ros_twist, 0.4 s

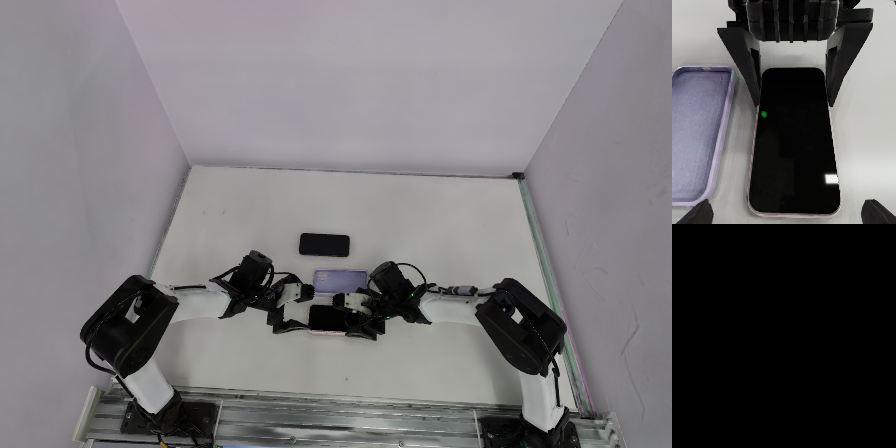R 252 0 16, -2 69 -72, -100 1 3, 75. L 257 114 58, 3 -81 -59, -100 -3 -1, 89. Camera -117 17 992, 56 3 -83, 5 -100 0

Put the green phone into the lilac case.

right_twist: {linear: {x: 0.000, y: 0.000, z: 0.000}, angular: {x: 0.00, y: 0.00, z: 0.00}}
right_gripper: {position: 0.034}
left_twist: {linear: {x: 0.000, y: -0.001, z: 0.003}, angular: {x: -0.01, y: 0.00, z: 0.01}}
left_gripper: {position: 0.090}
